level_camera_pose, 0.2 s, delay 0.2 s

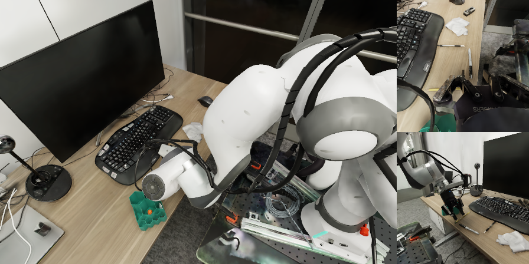R -53 769 442, 19 79 59, 95 0 -31, 59. Camera 837, 0 76 65, 100 0 0
R487692361519579559595500469059

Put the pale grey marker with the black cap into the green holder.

R488700364519579559595500470042
